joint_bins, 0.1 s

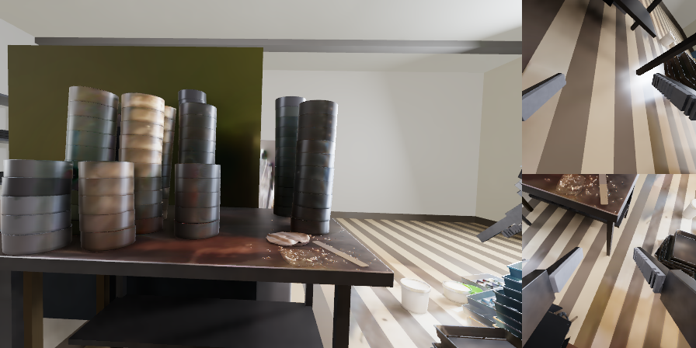R joints 53 42 4 -78 106 97 16, 510 -371 163, 66 23 -72, 36 -93 4, 55. L joints -57 -94 111 -133 2 46 -27, 481 261 -415, 78 -34 -53, 3 -83 56, 92. Torso joints 133. Base. Head 0 2. Camera 111 -1 261, 100 3 -4, 3 -100 3

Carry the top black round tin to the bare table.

126 133 130 138 129 130 120 138 139 125 135 121 123 121 127 255 128 128 128 128 128 128
